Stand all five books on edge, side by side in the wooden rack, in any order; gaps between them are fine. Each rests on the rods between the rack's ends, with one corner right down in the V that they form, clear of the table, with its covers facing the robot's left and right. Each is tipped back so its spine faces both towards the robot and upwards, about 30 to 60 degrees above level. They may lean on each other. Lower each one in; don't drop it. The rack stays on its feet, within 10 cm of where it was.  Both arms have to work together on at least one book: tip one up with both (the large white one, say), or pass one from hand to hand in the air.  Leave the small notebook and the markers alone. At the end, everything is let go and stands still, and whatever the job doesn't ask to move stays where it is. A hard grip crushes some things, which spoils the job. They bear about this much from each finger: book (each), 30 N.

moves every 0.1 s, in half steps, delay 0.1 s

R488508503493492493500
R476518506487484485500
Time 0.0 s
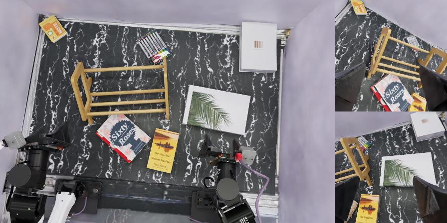C583 R543727260510526596596523484093 L408720270499525597589456513093

R447538515473462464500
R423552519461444449500
R405558519456426438493
R399560516453414432493
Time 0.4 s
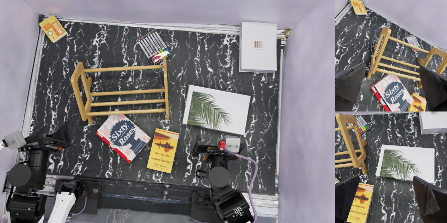C583 R535735263499541591600506498092 L408720270499525597589456513093

R399564512455408432487
R400560507458402434491
R402562507460400435487
R404566507462396437492
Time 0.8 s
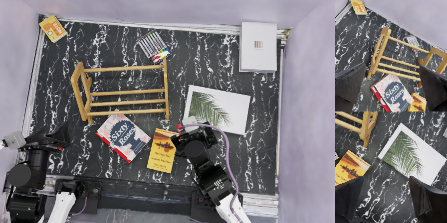C583 R519749267482568571588479543078 L408720270499525597589456513093

R406570503464394439487
R407570499466394441491
R407570497469392445487
R409572495469390447492
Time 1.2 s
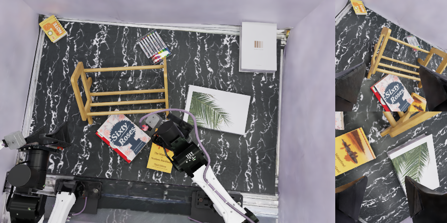C583 R504762269477587543547471583064 L408720270499525597589456513093

R415574494473390448489
R419574494475390450493
R424570499480392454494
R428568505482396456500
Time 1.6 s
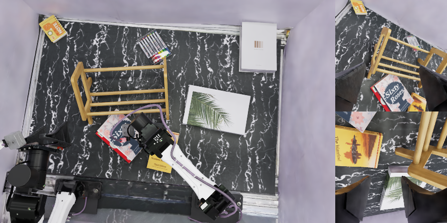C583 R488777269486597519492480598052 L408720270499525597589456513093

R439562510484404461500
R449558513488410463500
R463546514491424469500
R471536513493432472500
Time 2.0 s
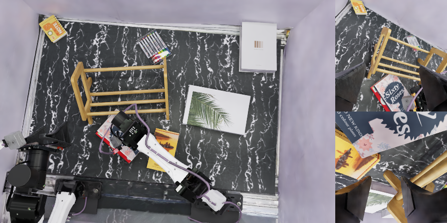C583 R476790271497600507447493584051 L408720270499525597589456513093

R483522510496450478500
R493512507496462482500
R502500502499476488500
R506492501499486490500
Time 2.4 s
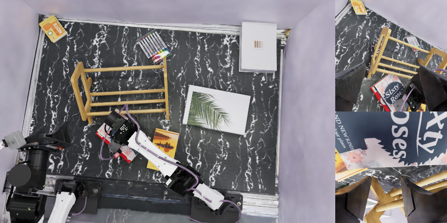C583 R471796273503600506428499569051 L408720270499525597589456513093

R510488499499492492500
R510488497499494494500
R508490495499496494500
R508492495499496494500
